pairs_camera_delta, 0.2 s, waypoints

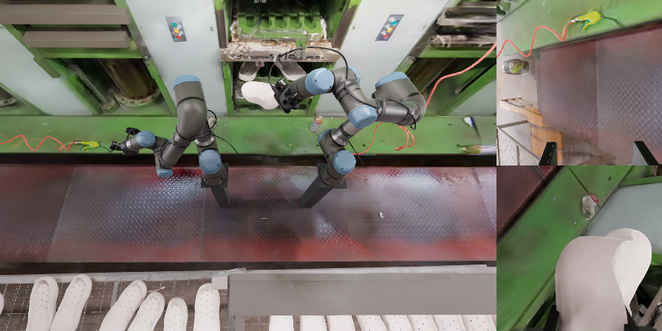R 137 -295 1022, -31 -10 94, -59 -76 -28, 44. L -726 -78 1312, -77 16 61, 63 31 71, 61. Camera 1663, 0 -38 -92

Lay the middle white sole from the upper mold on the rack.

R: position x=-46 y=+141 z=-19 rotation rx=-7.0 ry=-9.2 rz=-26.0 grip=-40 | L: position x=+0 y=+0 z=+0 rotation rx=+0.4 ry=+0.1 rz=-0.1 grip=+1
